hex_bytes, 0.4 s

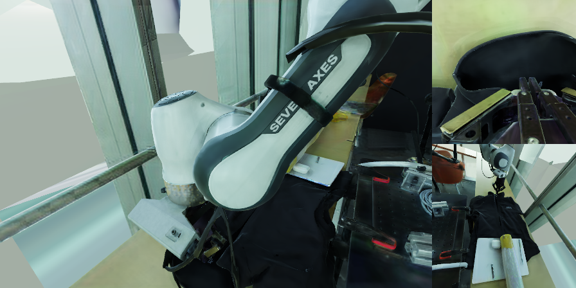R -57 410 312, 3 100 0, -79 2 61, 7. Camera 474, -3 42 90, 100 8 0

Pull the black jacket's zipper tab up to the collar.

7FE8027FF7F77F58018D3
